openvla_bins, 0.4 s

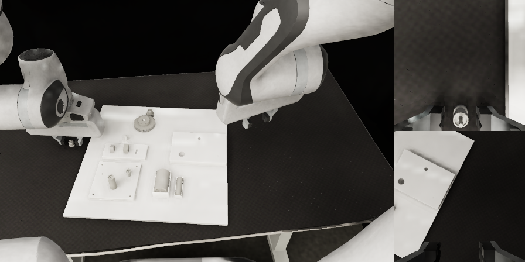R 138 -26 790, -1 69 72, 91 -29 29, 38. L -347 27 948, 0 69 73, 100 4 -4, 31. Camera 726, 0 -69 -73

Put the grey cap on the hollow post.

128 128 128 128 128 128 132 128 128 128 128 128 128 0
